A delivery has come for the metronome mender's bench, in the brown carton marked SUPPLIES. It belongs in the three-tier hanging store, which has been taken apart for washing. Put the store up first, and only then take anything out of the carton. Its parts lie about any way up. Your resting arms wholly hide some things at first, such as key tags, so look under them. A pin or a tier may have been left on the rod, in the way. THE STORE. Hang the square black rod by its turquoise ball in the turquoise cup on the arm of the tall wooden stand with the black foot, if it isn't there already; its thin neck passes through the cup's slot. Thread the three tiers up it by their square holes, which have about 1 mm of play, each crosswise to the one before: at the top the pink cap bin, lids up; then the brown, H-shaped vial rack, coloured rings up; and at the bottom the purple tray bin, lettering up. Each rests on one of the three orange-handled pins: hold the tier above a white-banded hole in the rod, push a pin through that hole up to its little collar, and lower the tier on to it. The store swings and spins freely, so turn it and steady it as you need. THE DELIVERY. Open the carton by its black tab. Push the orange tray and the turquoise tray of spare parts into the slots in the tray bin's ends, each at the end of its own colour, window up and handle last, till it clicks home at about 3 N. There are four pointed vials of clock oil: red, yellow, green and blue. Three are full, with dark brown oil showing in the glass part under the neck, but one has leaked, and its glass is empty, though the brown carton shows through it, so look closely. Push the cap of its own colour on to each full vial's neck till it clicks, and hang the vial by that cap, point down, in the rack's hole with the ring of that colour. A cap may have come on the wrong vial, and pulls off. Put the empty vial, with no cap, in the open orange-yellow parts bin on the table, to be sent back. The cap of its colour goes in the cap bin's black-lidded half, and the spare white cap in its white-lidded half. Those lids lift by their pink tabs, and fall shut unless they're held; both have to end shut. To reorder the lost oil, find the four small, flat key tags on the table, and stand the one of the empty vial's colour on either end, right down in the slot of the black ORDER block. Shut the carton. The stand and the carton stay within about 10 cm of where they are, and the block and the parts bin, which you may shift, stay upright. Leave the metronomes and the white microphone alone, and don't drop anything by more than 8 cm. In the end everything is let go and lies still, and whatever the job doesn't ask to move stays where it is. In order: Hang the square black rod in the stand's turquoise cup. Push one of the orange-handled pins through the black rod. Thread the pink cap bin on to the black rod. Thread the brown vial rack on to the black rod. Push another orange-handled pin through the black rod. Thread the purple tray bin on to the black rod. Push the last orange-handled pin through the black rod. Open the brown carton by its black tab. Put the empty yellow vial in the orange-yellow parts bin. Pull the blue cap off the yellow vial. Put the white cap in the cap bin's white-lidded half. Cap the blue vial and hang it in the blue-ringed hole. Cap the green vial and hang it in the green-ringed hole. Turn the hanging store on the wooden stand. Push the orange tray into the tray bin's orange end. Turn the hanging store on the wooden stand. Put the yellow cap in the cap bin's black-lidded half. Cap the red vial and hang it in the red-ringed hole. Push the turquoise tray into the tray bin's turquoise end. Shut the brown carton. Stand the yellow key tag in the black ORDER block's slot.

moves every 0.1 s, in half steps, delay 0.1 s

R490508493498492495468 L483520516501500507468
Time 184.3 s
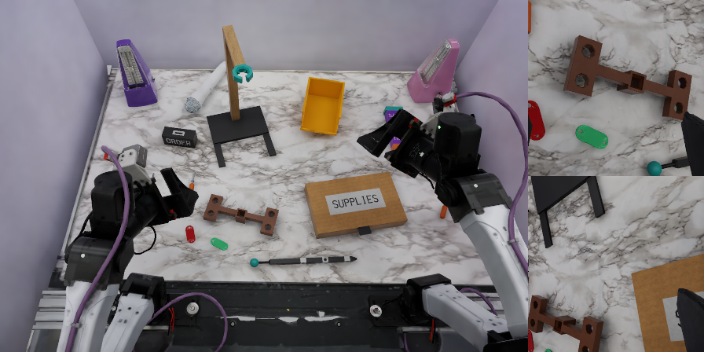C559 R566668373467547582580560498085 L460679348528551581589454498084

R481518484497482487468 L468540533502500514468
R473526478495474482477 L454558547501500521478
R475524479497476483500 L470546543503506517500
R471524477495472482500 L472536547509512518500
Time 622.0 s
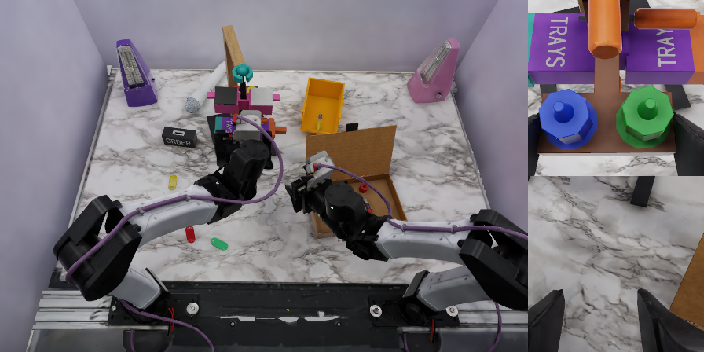C559 R525702369450524584586498551040 L494689390498526597600502502070

R499494502
R497494501
R497496501
R498496499
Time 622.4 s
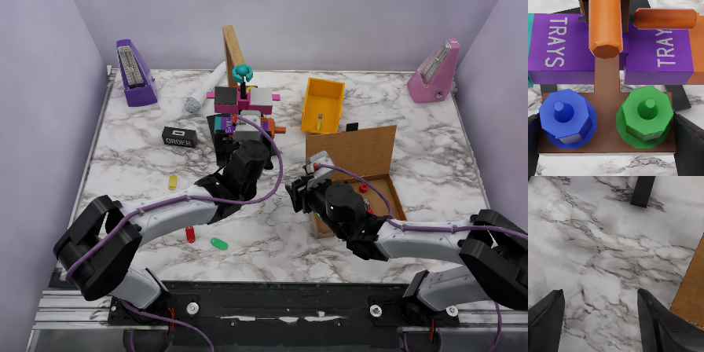C559 R525702369450524584586498551040 L494689390498525597600502502070

hold
hold
hold
L500498500498500499515
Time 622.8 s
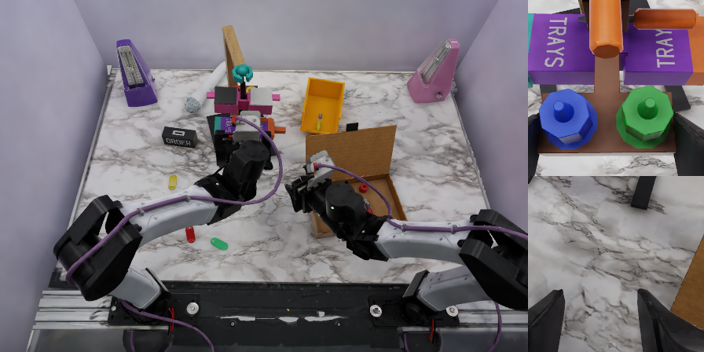C559 R524701370450523584586498551040 L494689390498525597600501502070

L501498498498500499515
L503498499500500500513
L505490503
L506486505
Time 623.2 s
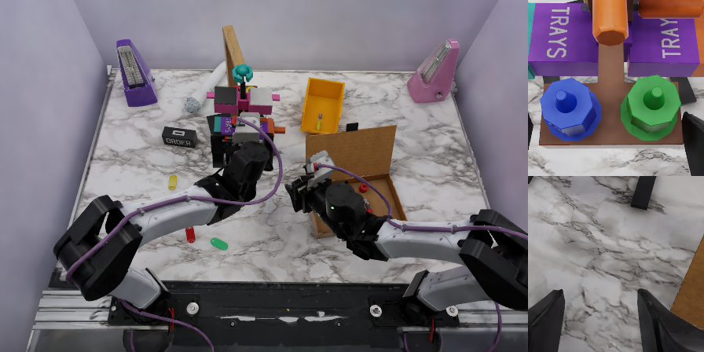C559 R524701370450523584586498551040 L493690390497527596600503503083

L506486505
L506486505
L506486505
L504486504
L500486478
L495488451501502498500
L488484429
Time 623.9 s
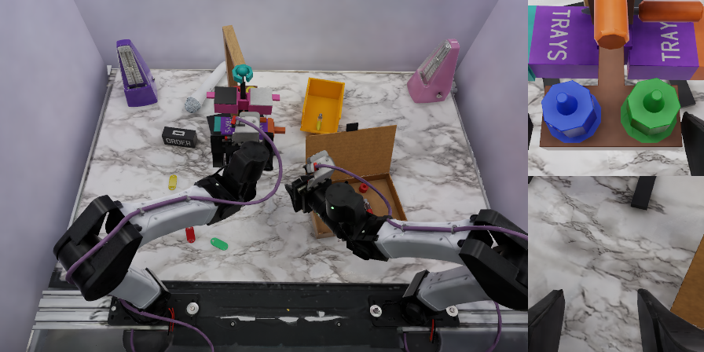C559 R524701370450523584586498551040 L493690389497526597600502503083

L478484418
L450488426496498504500
L427500437494498508500
L418510446489500513500
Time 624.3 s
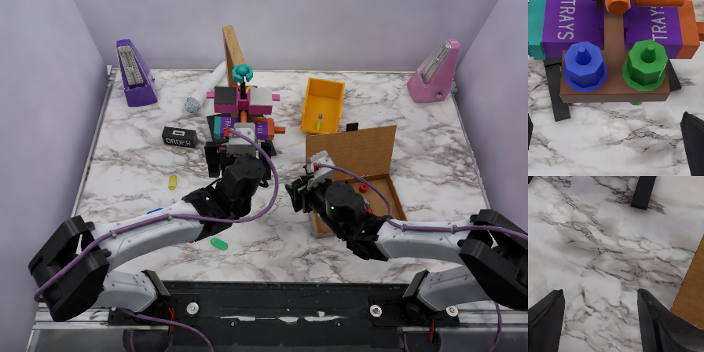C559 R524701370450523584586498551040 L491684379500523597600499500083

L415510447490500511500
L417508447489502513500
L423516448489502513500
R482478505499510502540 L422518446488504514500
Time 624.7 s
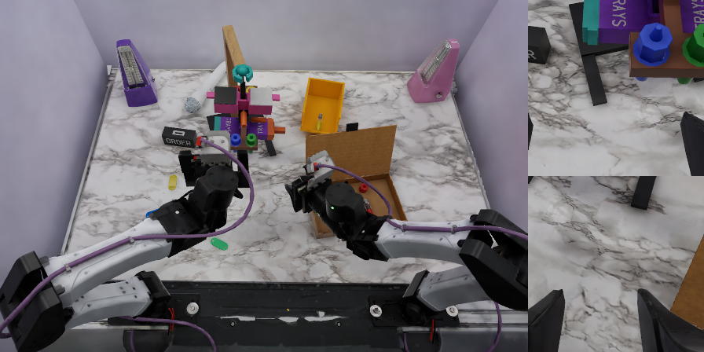C559 R524701370450523584586498551040 L479679371498521598600497502083

R465456507497520501540 L425520445488504516500
R455442514497526501533 L427524448485506517500
R454442515493532501506 L429514449486506515500
R471470514487536494500 L431510450487506513500
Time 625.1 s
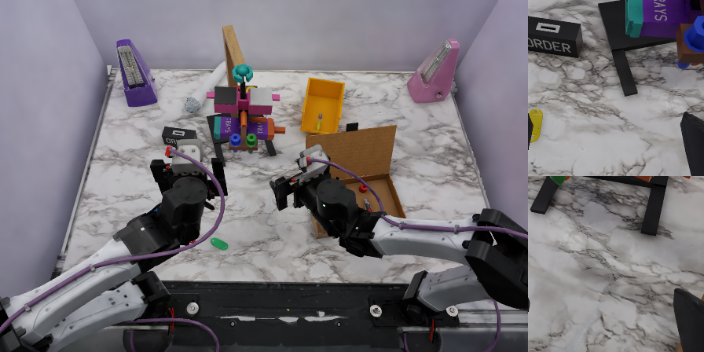C559 R518692370453519586588500548082 L468675364498520598600495503083

R480492513484540488500 L432504448488508514500
R476496513484540488500 L431502446489508513500
R472494515484540488500 L431500446489508513500
R471496517486538488500 L435498446489510513500
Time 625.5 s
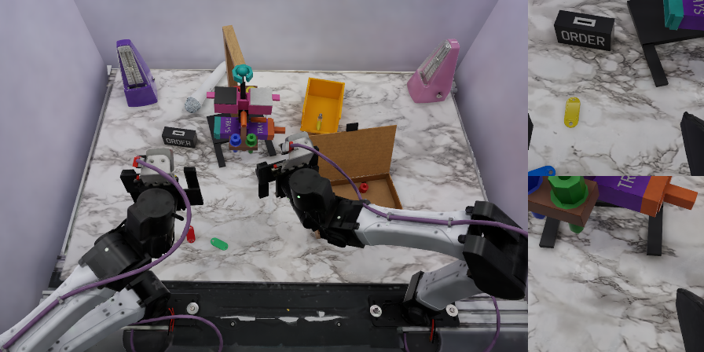C559 R511684372466521591594502535083 L456672357496519598600495505083

R467500522486538488500 L463506462488510512500
R466506523487536487500 L489516477486510511500
R468510524487534487500 L512524490484512510500
R481518515489528486500 L514522494487510507500
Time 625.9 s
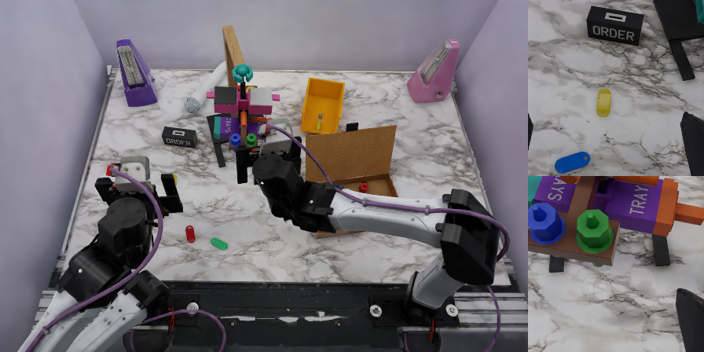C559 R503679376479525594598504521083 L447671352494519598600497507083

R490520511491524487500 L513516496490510506500
R494522508491522487500 L513512496491508504500
R488518510493520487500 L511510496494508504500
R488518510495518488500 L511510496494508504500
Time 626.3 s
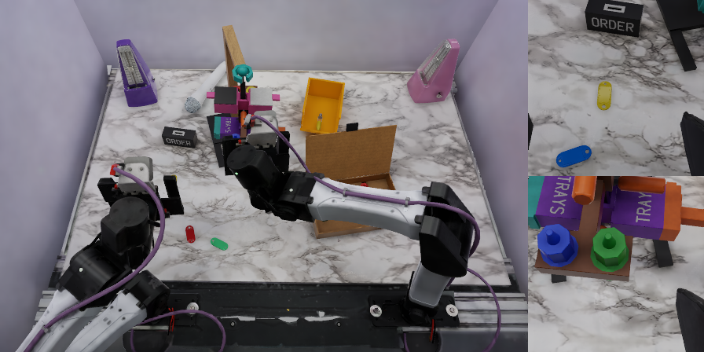C559 R498678379488528595599503512083 L448672352495522597600499506083

R493520505496516487500 L508506497495506502500
R496520504496514487500 L505504498495504502500
R494516504495514488500 L504500500
R493516505495514488500
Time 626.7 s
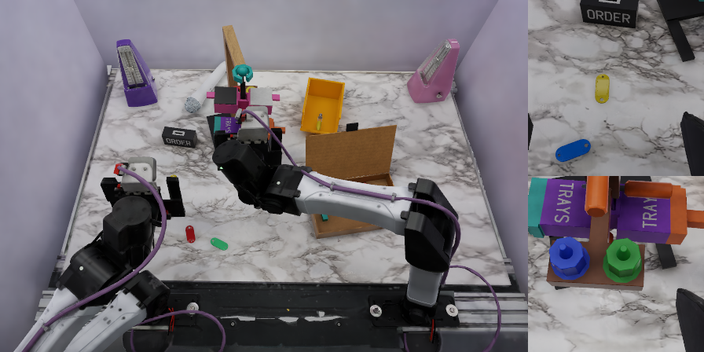C559 R496678381492530595600502507083 L449673352497525597600500503083

R496516503496512489500
R503520499497510487500
R509524496497508487500
R507520495498508490500
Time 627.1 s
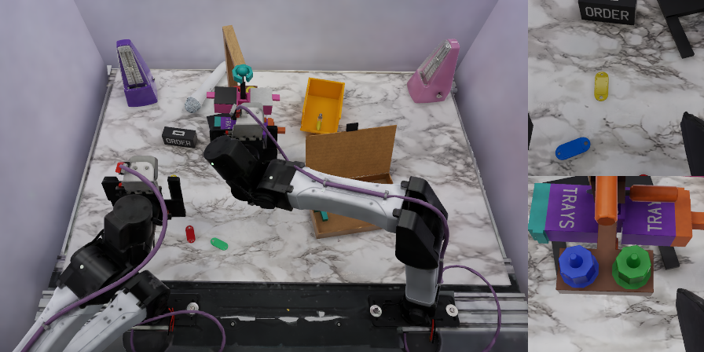C559 R494678382495531595600502505083 L449673352497525597600501503083

R506518496498508490500
R504518496498508490500
R504516497498506490500
R505512498499504493500
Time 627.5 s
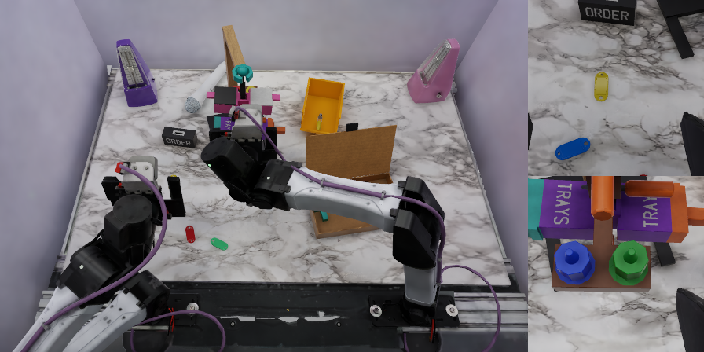C559 R494679381497532595600499503083 L449673352497525597600501503083

R506504501
R504496502
R502496501
R499496502
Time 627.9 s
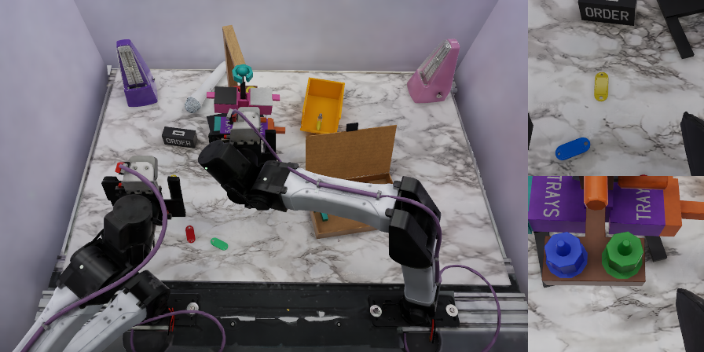C559 R495681381500532595600496501083 L449673352497525597600501503083

R499496502
R499496502
R499496502
R499496502
R499496502
R499496502
R497496501
R499496502
R499496502
R499496502
R497496501
hold
R504518515506502501500
R506534528511502501500
R510548534512504499500
R512554535513504496500
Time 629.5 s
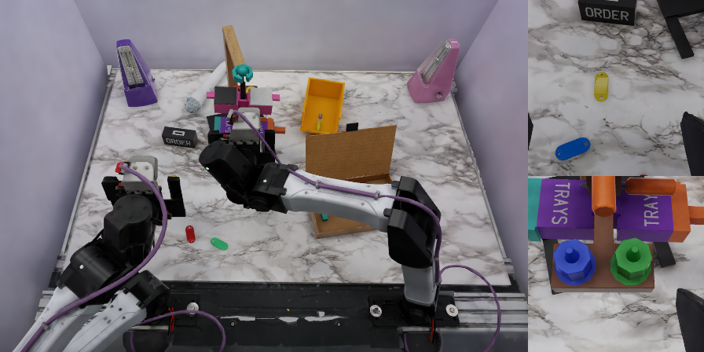C559 R494682382499529596600499502084 L449673352497525597600501503083

R507544535513504497500
R501544530513504497500
R500546522509502496500
R500540518505502494500
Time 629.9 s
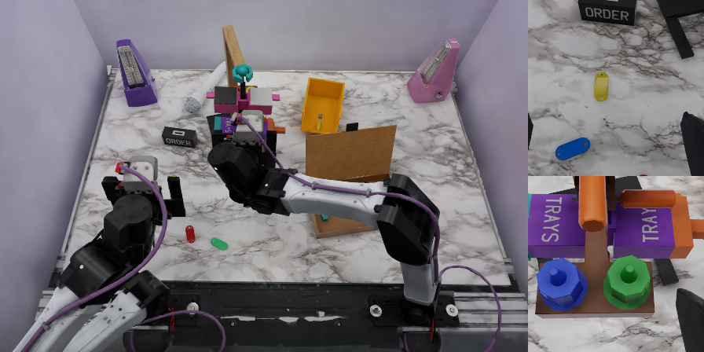C559 R494685387499523597600502500084 L449673352497525597600501503083

R500532518
R500526518500500496500
R497526519
R495522520
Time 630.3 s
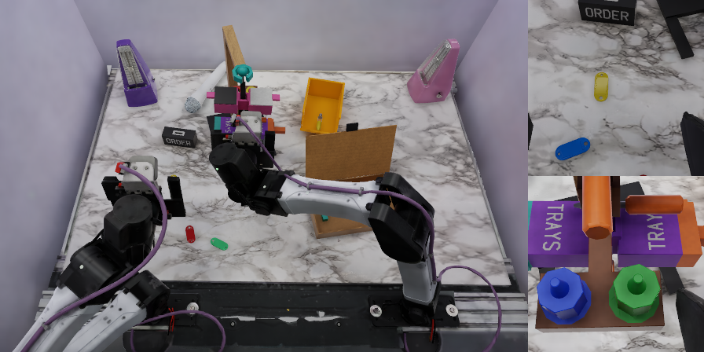C559 R494687390500521598600502500084 L449673352497525597600501503083

R491520513
R491518509
R494518504
R494518504
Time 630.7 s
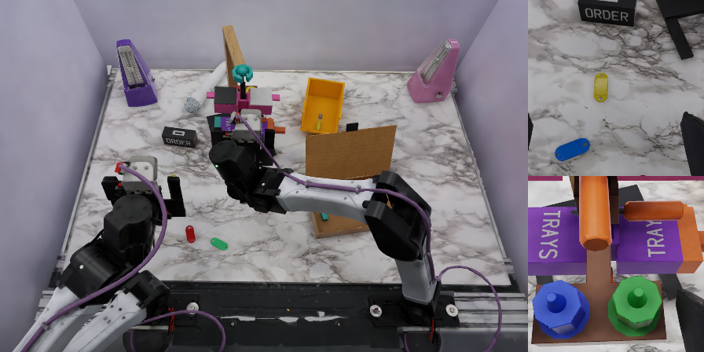C559 R494687391501521598600502499084 L449673352497525597600501503083

R494518504
R494518504
R495516502
R495512502
R497504501
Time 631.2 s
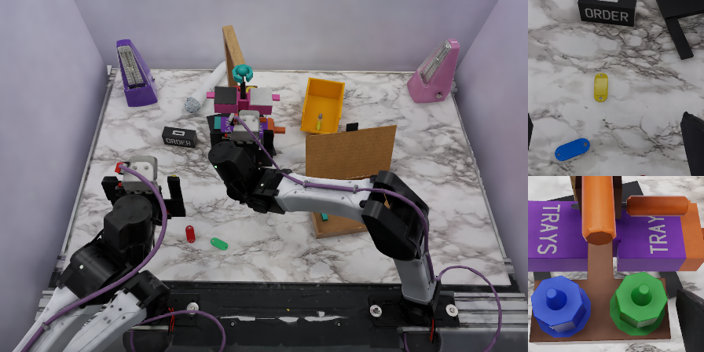C559 R493689392501521598600500499084 L449673352497525597600501503083

hold
hold
hold
R500498500501500503475
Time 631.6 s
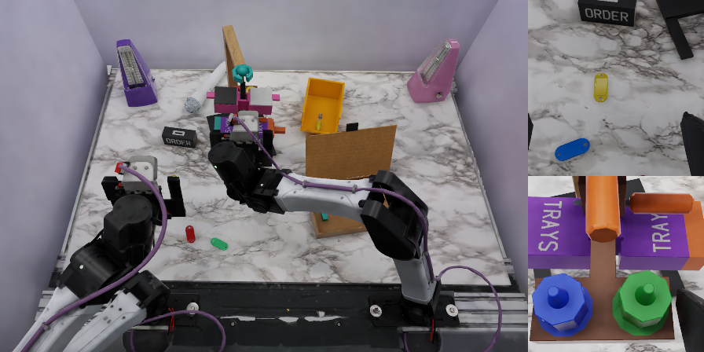C559 R493690392500522598600500500084 L449673352497525597600501503083

R500498500501500503475
R500498500501500503481
R501498498499500502489
R503498499499500502489
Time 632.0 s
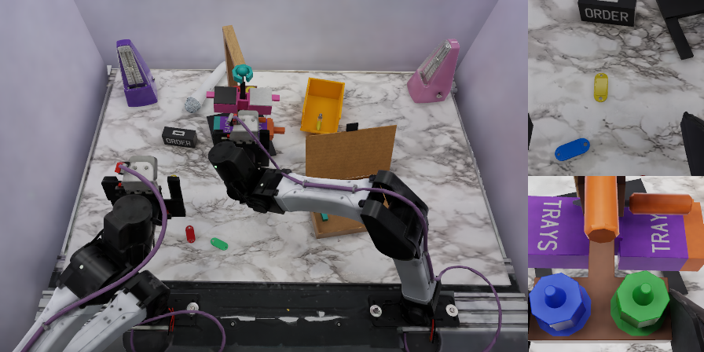C559 R493690392499522598600500501070 L449673352497525597600501503083

R503498499499500502489
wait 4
R513502497500486500490
R524504496498472499490
R531504495499460497490
R531504495499452493490
R522506500500450496490
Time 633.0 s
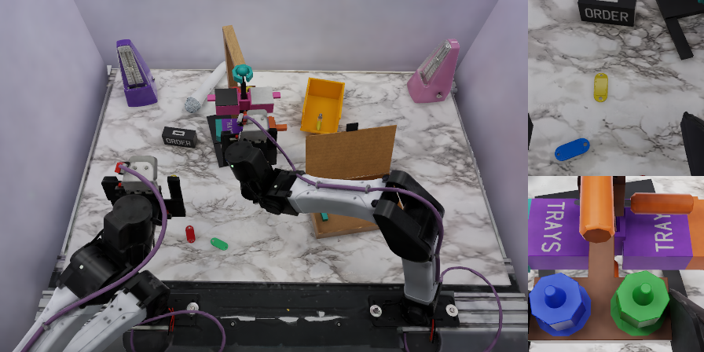C559 R496689391487522597599502513070 L449673352497525597600501503083

R520506501501450498490
R520506501501450498490
R520506501502450496490
R520506501500450496490
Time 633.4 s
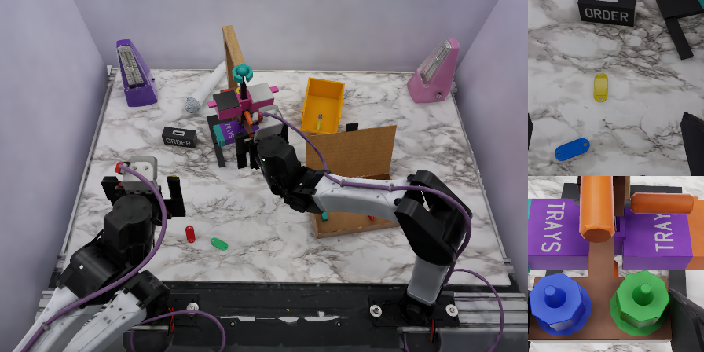C559 R499689392464523590593502537070 L449673352497525597600501503083

R520508501500450496490
R519508503499450497490
R517508502501448498490
R515506505501448498490
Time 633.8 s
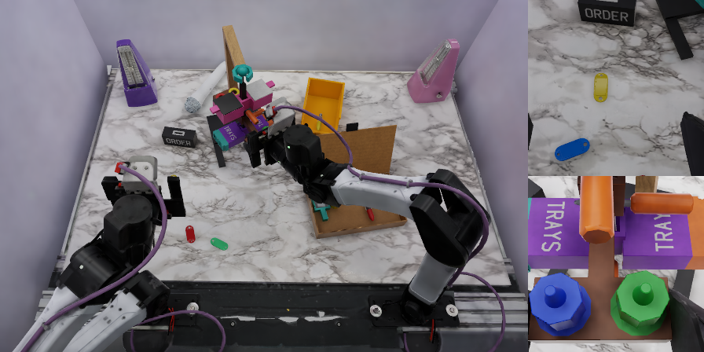C559 R502689394443523579582502558070 L449673352497525597600501503083

R512502508501448498490
R512506508499450497490
R512510508496450498490
R508510511496450498490
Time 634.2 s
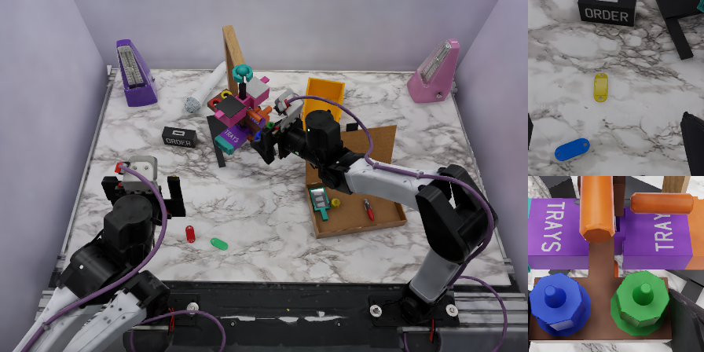C559 R505689396426523563565503576070 L449673352497525597600501503083

R506510514496448498490
R504510515498448499490
R504510513498448499490
R504510513498450499490
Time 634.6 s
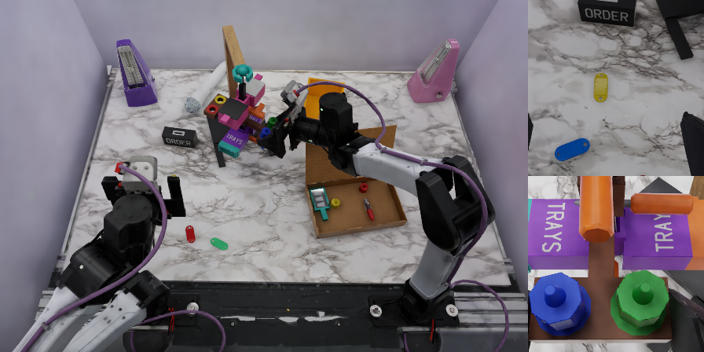C559 R506689399413523543545504589070 L449673352497525597600501503083

R504508513498452499490
R503508508498462499490
R501506507498468499490
R501502507500470500490
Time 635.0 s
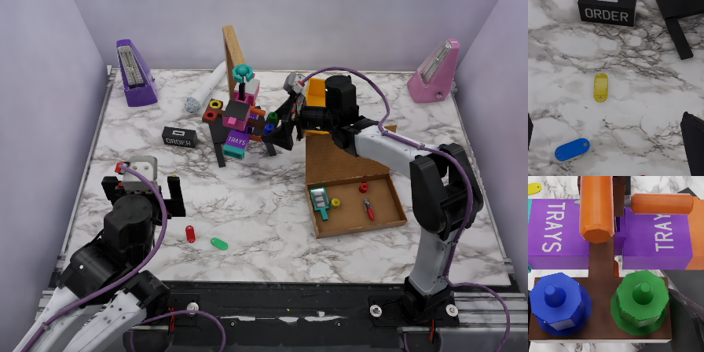C559 R507689401405523523525504597070 L449673352497525597600501503083

R500502513502468501490
R499500511504474502490
R499500506502482501490
R500500500502490501490
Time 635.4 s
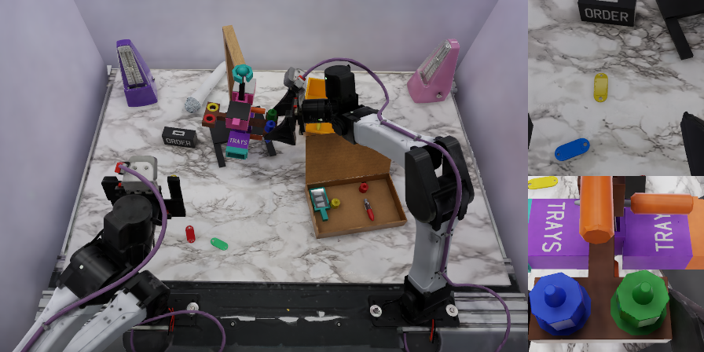C559 R507689403403522512513504599070 L449673352497525597600501503083

R500500500502494501490
hold
hold
hold
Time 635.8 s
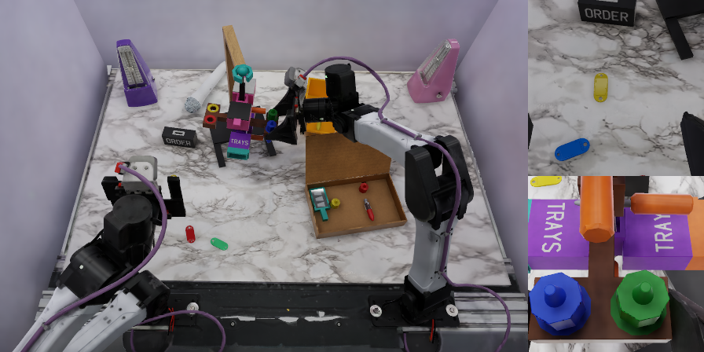C559 R508689403403522510511505599070 L449673352497525597600501503083

hold
hold
hold
hold
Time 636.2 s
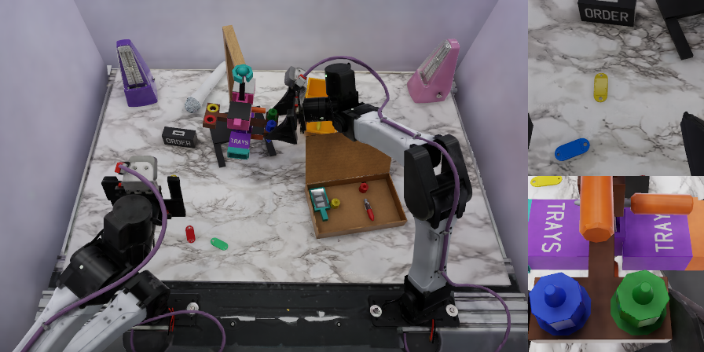C559 R508689404403522509510504599070 L449673352497525597600501503083

hold
R496500498500498500515 L527514504499508502478
R496500498500498500515 L554528509496518504478
R498500499500498500514 L577542516493524505484
R499508497 L558548518491514509500
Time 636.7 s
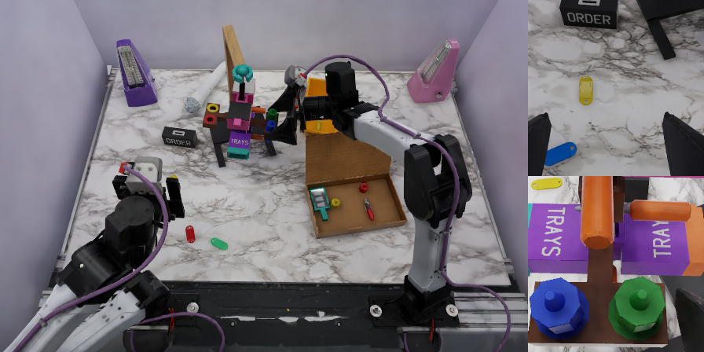C559 R507688404403521508509502600083 L454673352505524597600499495062

R502512496 L560552519489516513500
R501512498 L566544515492520512500
R501512498 L578542514493526510500
R517510493495502497500 L589548513490534511500
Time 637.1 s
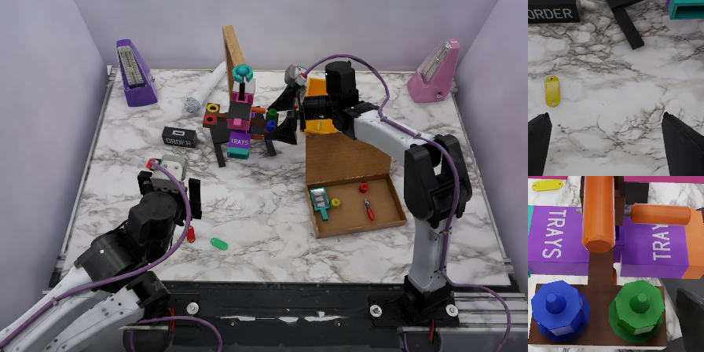C559 R507688404402521508509502600084 L464677354514529595599502485062

R536508487495502497500 L595552511489536513500
R548504484495502497500 L594550509491538513500
R558494482 L598540509492540512500
R559472480 L598530509496540509500
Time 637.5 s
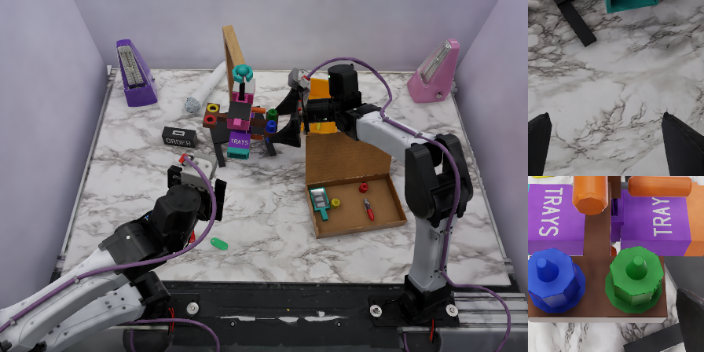C559 R511692404403523508510506599084 L477683356527535590595505469062

R554454478 L596520510497540505500
R553426479509496504500 L597516508498540504500
R554410482509496504500 L597512508498540504500
R554398486509496504500 L598512509498540504500
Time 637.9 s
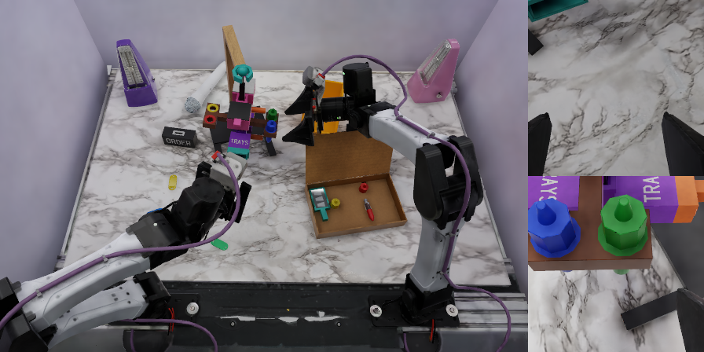C559 R519690404403523509511507599084 L490689358540542582588507454062

R538406490509496504500 L576498504502532501500
R541402485509496504500 L579502503502532501500
R546406478507496504500 L583506503502534501500
R552406477505496503500 L592510508500536504500
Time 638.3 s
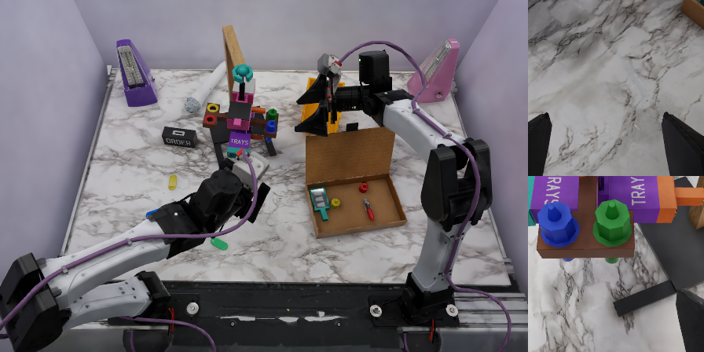C559 R526681405403522510511505599084 L501692359550545574581507441062

R561404481505498503500 L599518507497540505500
R562406479504496502500 L600516505498542504500
R557414475 L598514504499540502500
R556414472499494502500 L599516502498542504500
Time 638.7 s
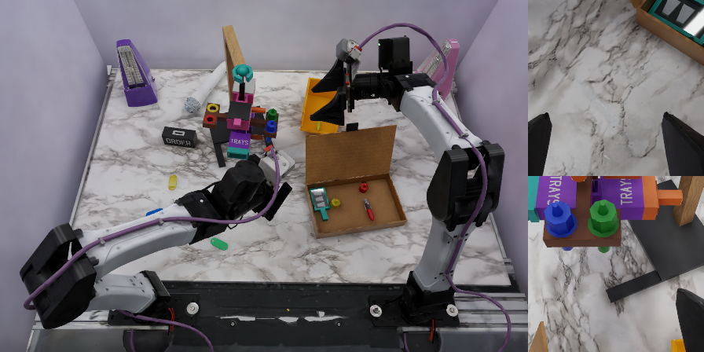C559 R535670407403522511512503599084 L514697361559550563570507429062

R557426470495494502500 L599518502498542504500
R554440473490494502500 L597516502498542504500
R538474474486494502500 L595526498496544504500
R518500473484496501500 L595532494494544508500
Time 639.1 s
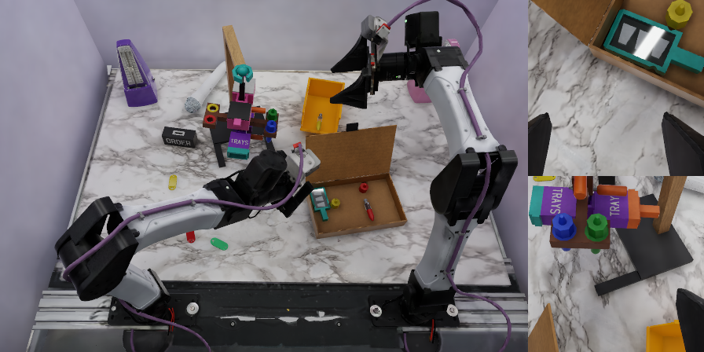C559 R544656407403521512512496599084 L527701364567554551558505418062

R502512470484496501500 L587534492493542510500
R498506477487496503500 L587536492493542510500
R496504480492496503500 L580540488492542512500
R497502483492496503500 L572542486492542512500
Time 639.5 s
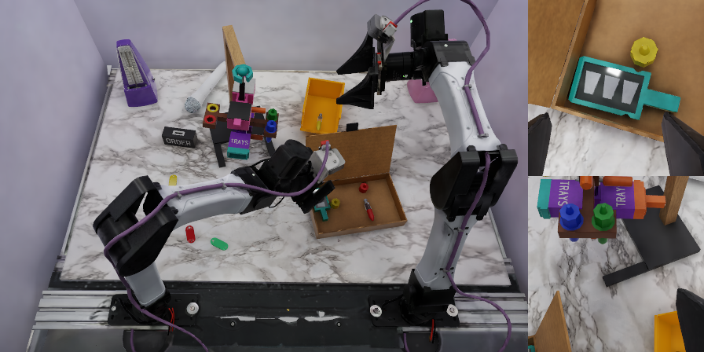C559 R546657406403522511511501599084 L541704366573557538543504410062

R497500487494498504500 L551538483492534512500
R496500489 L538536483493530510500
R498500495 L531528487494526508500
R499492497 L531526491494524508500
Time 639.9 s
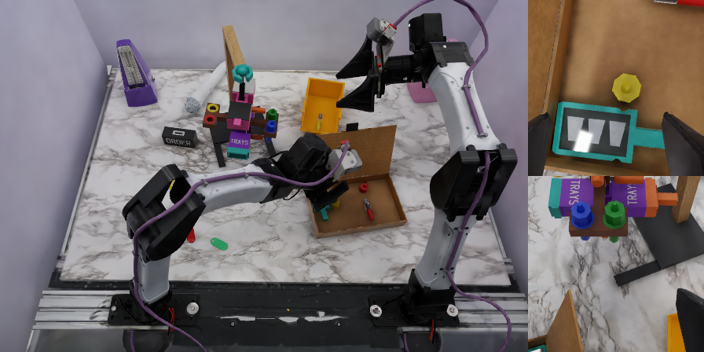C559 R546658404403522509510505599084 L550708367576559526531502405062

R498484499 L526526493494522508500
R498484499 L517528493494518508500
R500484500 L511526492494516508500
R498486499 L508526493494516508500
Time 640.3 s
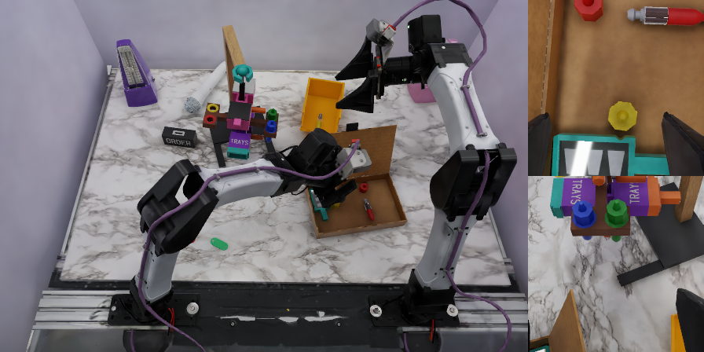C559 R546659404403521509510506599084 L555709368578560520524501403062

R499488497 L510524494494516508500
R499490497 L510526494495514506500
R499494497 L504526493496512507500
L496524491496510507500
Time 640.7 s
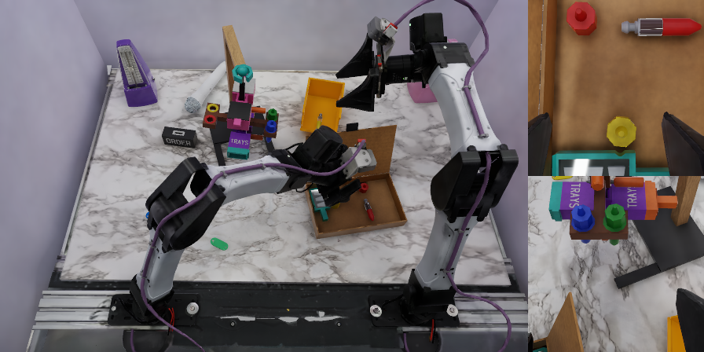C559 R546657404403521509510504599084 L558710369578560516520501402062

L493520492496508507500
R500506500 L495516493496508507500
R500506500 L495516493497506505500
R500506500 L493518492496506504500
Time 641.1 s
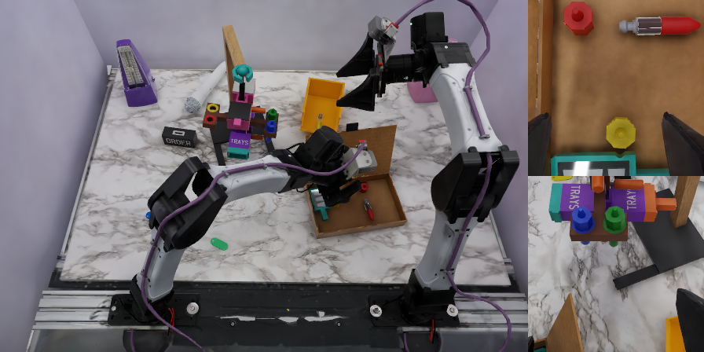C559 R546656404403521510510503599084 L558710368578561515518501402062

R500506500 L490520493495504506500
R500506500 L492516494496504504500
R500506500 L492512498
R500504500 L496504500
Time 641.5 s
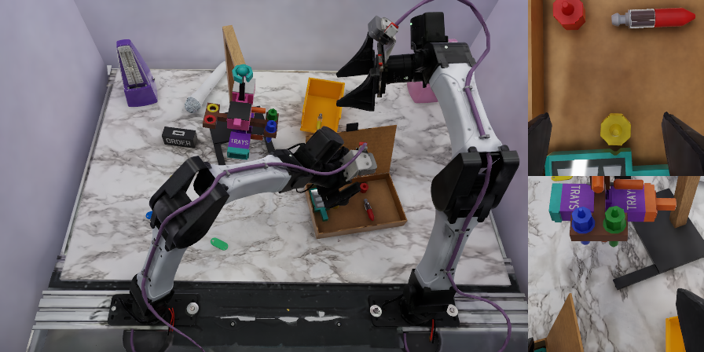C559 R546656404403521510510503599084 L558712367577563512516499401062

R500504500
R500504500
R500504500
R500504500
R500504500
R500504500
R499504502
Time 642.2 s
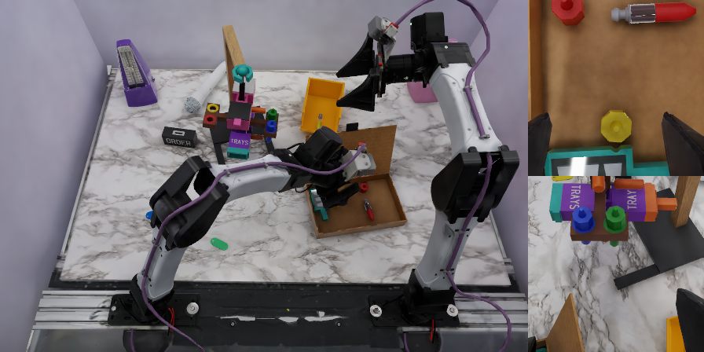C559 R546656404403521509510504599084 L557713368577563512516499401062

R499504502
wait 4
R501504503
hold
hold
hold
L491520500502504501490
L487536500502508501490
L483544498500510500492
L490542502501508498500
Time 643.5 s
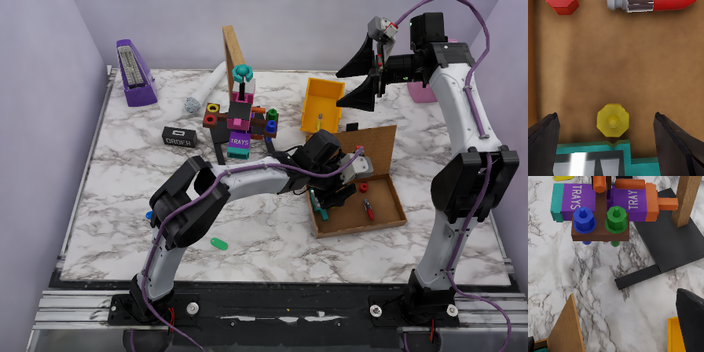C559 R546656404403521509510504599084 L556716367576564510515499401052

L500538504502506496500
L505538503504506497500
L505536503
L507534499
